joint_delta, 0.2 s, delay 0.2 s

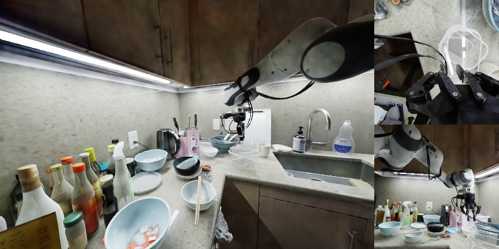R joints -6 39 -27 -75 10 108 131, 641 -320 355, -9 -9 -99, 33 -94 5, 35. Camera 260 403 572, 79 -59 -15, -60 -80 -5

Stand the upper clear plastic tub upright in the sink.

R491519510482507534490501
